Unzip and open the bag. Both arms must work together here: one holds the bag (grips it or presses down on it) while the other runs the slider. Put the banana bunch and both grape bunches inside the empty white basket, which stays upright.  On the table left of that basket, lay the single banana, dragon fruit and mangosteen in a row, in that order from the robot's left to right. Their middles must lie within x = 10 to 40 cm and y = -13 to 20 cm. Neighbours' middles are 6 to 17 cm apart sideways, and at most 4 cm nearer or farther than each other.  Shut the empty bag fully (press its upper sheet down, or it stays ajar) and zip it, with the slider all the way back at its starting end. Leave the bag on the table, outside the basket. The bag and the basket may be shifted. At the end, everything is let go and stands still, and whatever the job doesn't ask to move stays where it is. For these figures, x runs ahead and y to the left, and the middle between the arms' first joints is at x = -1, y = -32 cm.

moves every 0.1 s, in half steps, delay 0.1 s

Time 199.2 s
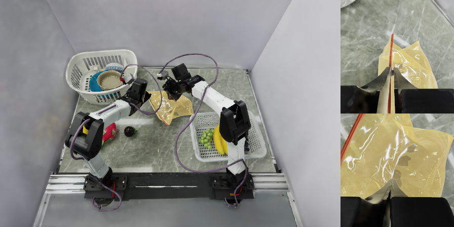C559 R502702394445576533551500586000 L472704400499555584576446536008

R502520490 L527502440
R502520490 L525502439
R502520490 L525502439
R502520490 L525502441
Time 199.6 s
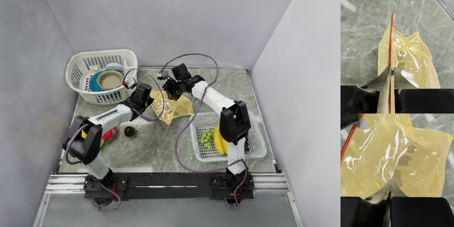C559 R502702394445576534551500586000 L476704393499555584576446536008

R502520490 L525502441
R502520490 L525502441
R502520490 L525502441
R502520490 L525500441
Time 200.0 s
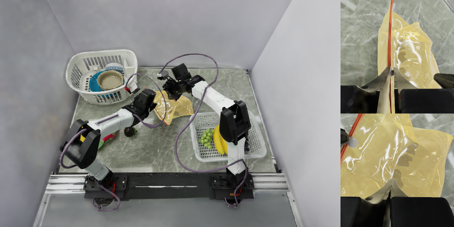C559 R503702394445576534552500586000 L479704387499555584576446536008

R500520489495498496500 L525502441
R500520489495498496500 L525502441
R500520489495498498500 L524502443
R500520489495498498500 L522500442
